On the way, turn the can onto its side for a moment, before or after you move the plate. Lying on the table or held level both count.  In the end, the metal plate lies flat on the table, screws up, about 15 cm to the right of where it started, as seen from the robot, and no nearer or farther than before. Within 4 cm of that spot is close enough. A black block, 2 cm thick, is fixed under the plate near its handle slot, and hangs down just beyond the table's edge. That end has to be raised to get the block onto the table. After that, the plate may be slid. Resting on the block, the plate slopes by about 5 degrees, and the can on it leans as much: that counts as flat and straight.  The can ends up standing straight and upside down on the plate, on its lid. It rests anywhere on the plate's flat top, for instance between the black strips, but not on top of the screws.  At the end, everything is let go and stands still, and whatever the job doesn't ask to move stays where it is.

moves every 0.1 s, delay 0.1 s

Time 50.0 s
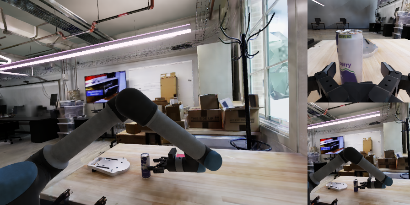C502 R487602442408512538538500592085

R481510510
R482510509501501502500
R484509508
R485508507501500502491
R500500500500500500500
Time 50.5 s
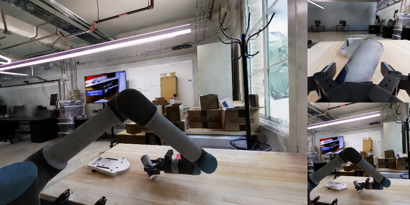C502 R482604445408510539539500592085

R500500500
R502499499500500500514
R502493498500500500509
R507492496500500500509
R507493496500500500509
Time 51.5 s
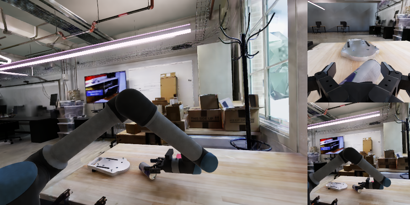C502 R483602444408509538538500592085

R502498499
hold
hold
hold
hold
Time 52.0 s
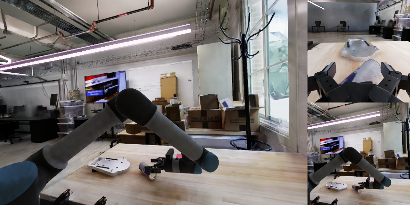C502 R484602444408510538538500592085

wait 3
R499493500
R499485500
R501484499496504495500
R502485498492507489500
R504488496488510484500
R505490495485512481500
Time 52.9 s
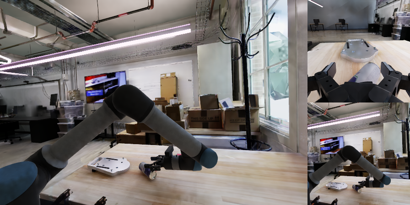C502 R484598444409514540540501591085

R506491494484513480500
R507492494483514479500
R507492494483514479500
R508492494483514478500
R508492493483514478500
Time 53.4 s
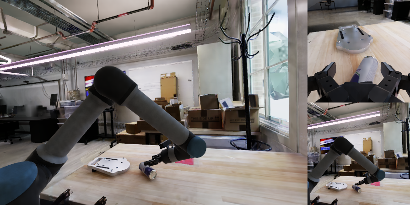C502 R485596442421539546552506585085

R508492493483514478500
R508493493483515478500
R508493493483515478500
R507493493483515478500
R507492493483514478500
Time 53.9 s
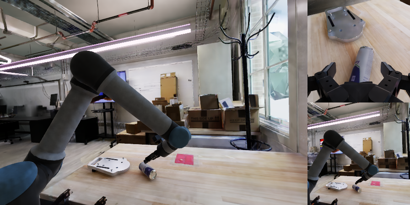C502 R488594440439564547566507575085

R507492493483514479500
R507492493483514479500
R507492493483514479500
R506492493483514478500
R505494495487510483500
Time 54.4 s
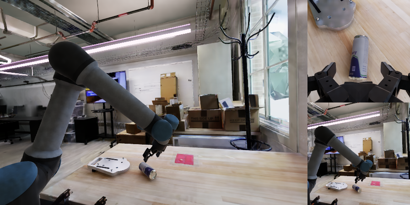C502 R490591437462583541577504564085

R503495497491507488500
R501497499495504493500
R500499500497502497500
hold
hold
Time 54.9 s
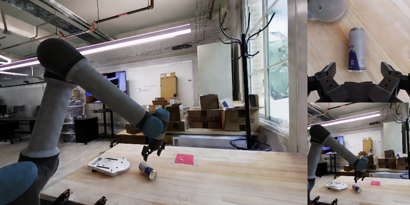C502 R491590436476591535582500558085

hold
hold
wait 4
R498505502
R497510505
R495516507
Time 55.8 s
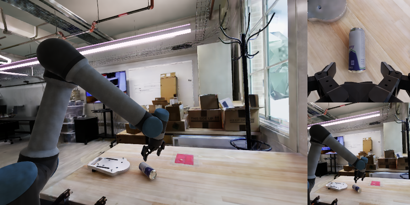C502 R491590436476591534582500557085

R495515506
R494517507
R494519507
R493521508
R494518506
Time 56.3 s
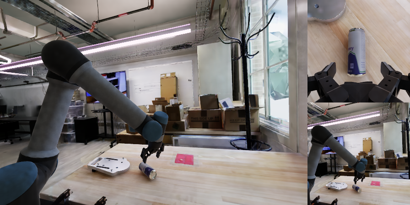C502 R490594438476591534582500558085

R494519507
R493519507
R493520507
R494518506
R494517506500501500491
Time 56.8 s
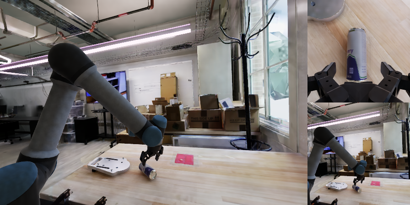C502 R488600440476591534582500558085

R495517506500501500491
R495516506500501500491
R495516505
R495515505
R496514504
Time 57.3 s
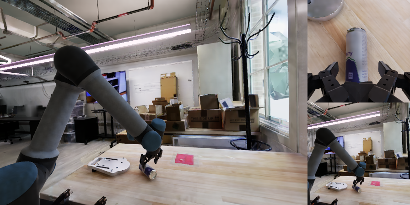C502 R487604442477591535582499557076

R496513504
R496512504
R496511504
R497510503
R497509503
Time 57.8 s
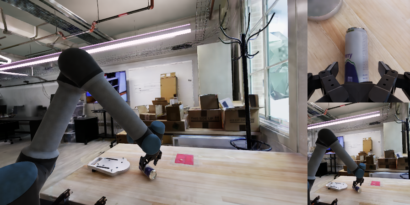C502 R486607443477591535582499557076

R497508502
R497508502
R497507502
R498507502
R498506502
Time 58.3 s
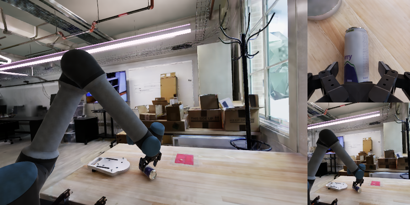C502 R485609444477591535582499557076

R498506501
R498506501
R498505501
R498505501
R498505501
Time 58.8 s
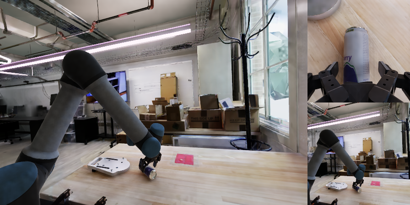C502 R485611445477591535582499557076

R498506502
R498506502
R498506502
R498505501
R498504501
